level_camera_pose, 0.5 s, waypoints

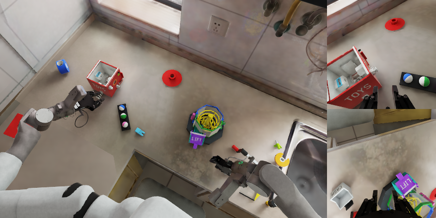R 206 893 160, -31 89 32, -67 -45 59, 27. L -290 898 459, 64 49 59, 55 24 -80, 27. Camera 1024, 0 91 41, 100 0 0
R552723290469589532433455559027 L427724365564549559555524420027

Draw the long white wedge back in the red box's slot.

R571714287433570526477447582027 L414740370537565567586504450028
